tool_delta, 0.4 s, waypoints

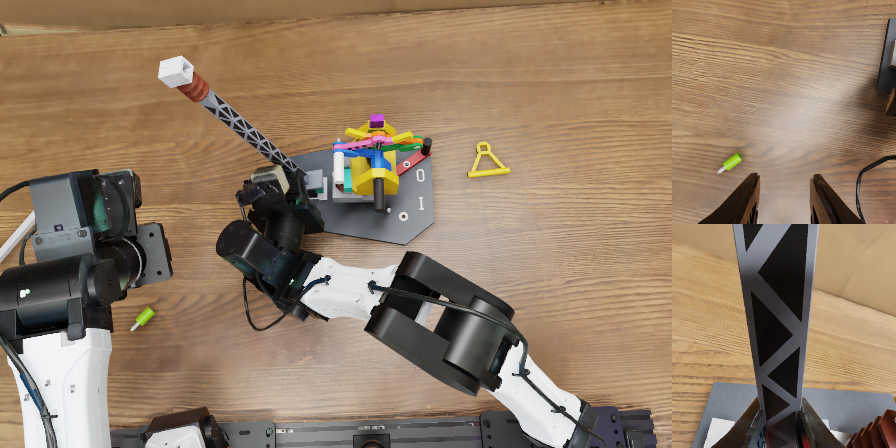R -97 815 361, 10 24 96, 94 -35 0, 16. L -265 666 201, -8 90 43, 98 0 18, 27. Camera 900, -3 94 33, 100 4 0

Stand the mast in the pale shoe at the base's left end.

R493497501501500499484 L501500499500501500499
